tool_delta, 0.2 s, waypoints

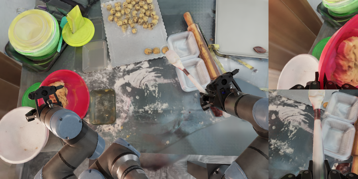R 213 772 202, -28 86 42, 83 0 55, 22. L -431 731 146, -67 68 29, 72 51 47, 7. Camera 1013, -8 96 28, 100 8 0

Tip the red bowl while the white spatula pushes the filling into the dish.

R500500500500500500478 L499502501500500500493
